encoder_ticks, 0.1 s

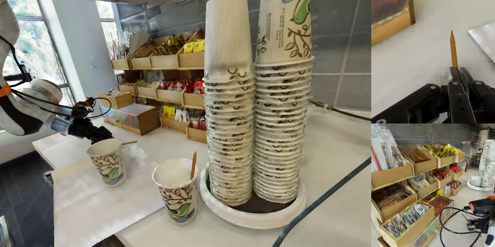R joints -37 19 69 -146 -96 118 -35, 473 133 15, 62 -47 -64, -60 -80 0, 7. Camera 203 -516 329, 66 64 -39, 65 -75 -12
1631,2260,2832,382,961,3386,1648,7

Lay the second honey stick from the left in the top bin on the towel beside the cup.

1584,2209,2880,374,1000,3428,1623,6
